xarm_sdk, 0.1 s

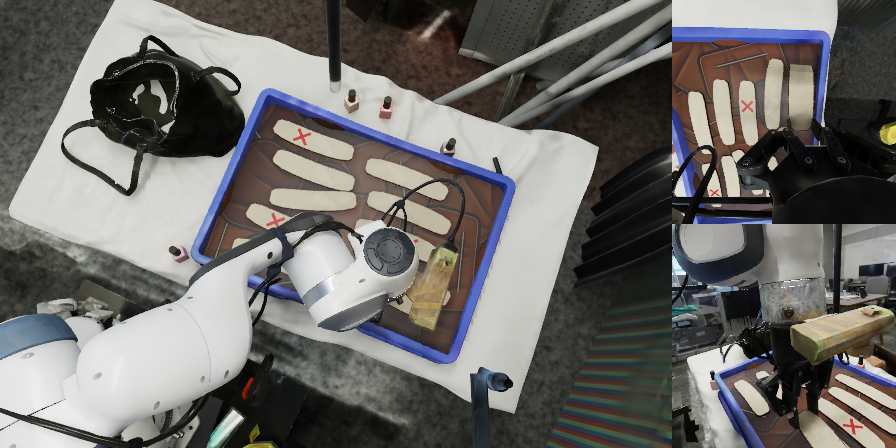R 371 -374 177, -2 -8 -100, -100 5 2, 40. Camera 229 -324 1272, 21 7 -97, 33 -95 0
arm.set_servo_cartesian([371.2, -374.2, 176.7, 178.9, -4.5, -92.6])
arm.set_gripper_position(396)

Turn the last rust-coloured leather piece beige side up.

arm.set_servo_cartesian([369.2, -333.1, 150.0, 179.9, -6.9, -92.8])
arm.set_gripper_position(241)
